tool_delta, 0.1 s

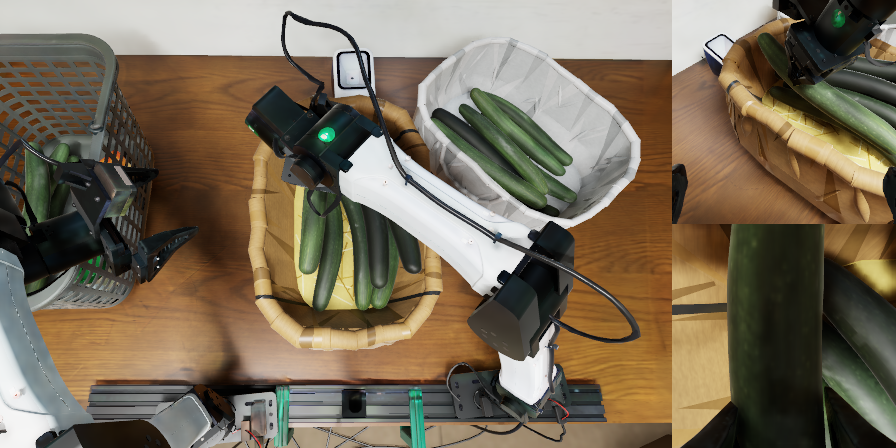R -16 604 309, -1 90 43, 98 10 -18, 35. L -209 483 195, 72 41 56, 61 0 -79, 96. Camera 789, 1 94 33, 100 -2 0

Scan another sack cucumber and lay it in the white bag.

R556479419525502481465 L500500500500500500500
